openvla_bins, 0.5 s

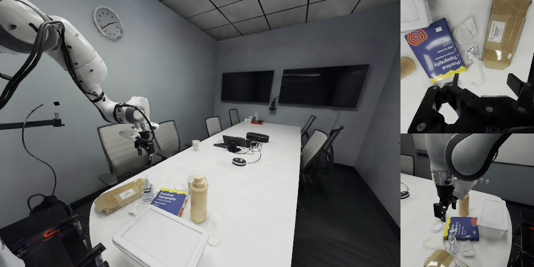R -321 141 819, -2 96 28, -83 -18 53, 88. Camera 668, 2 -96 -28

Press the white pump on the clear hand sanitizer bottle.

128 128 128 129 129 128 255
